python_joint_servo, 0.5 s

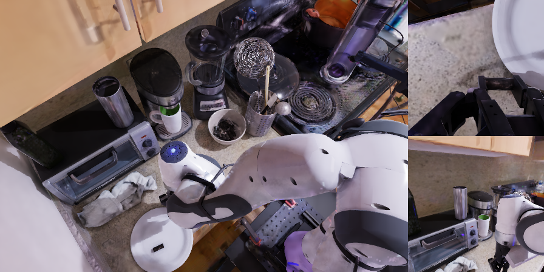R joints 9 5 15 -142 9 145 34, 418 210 79, -8 9 -99, 32 94 6, 36. Camera 202 303 1006, 33 -32 -89, -70 -72 0
arm.servo_j([0.159, 0.079, 0.264, -2.477, 0.161, 2.528, 0.598])
arm.gripper.move(0.036)

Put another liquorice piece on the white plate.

arm.servo_j([0.248, 0.171, 0.311, -2.404, 0.145, 2.573, 0.757])
arm.gripper.move(0.000)
